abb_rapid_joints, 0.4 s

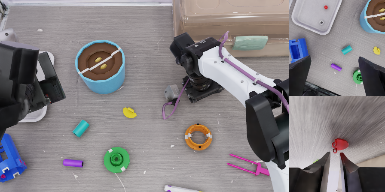R joints 29 133 105 -64 15 -82, 418 -165 23, 10 -24 -97, 93 36 1, 20. L joints -17 70 79 -64 -27 -32, 281 284 257, 63 28 -73, 40 -92 -1, 90. Camera 0 8 856, 42 4 -90, 2 -100 -4
T_ROB_R: MoveAbsJ [28.9,133.0,105.5,-64.0,15.4,-82.0], vmax, fine, tool0;
T_ROB_R: g_MoveTo 19.5;
T_ROB_L: MoveAbsJ [-17.1,70.4,79.2,-63.6,-27.3,-31.7], vmax, fine, tool0;
T_ROB_L: g_MoveTo 90.2;

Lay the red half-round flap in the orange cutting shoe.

T_ROB_R: MoveAbsJ [28.3,133.6,104.7,-63.2,15.1,-82.2], vmax, fine, tool0;
T_ROB_R: g_MoveTo 19.0;
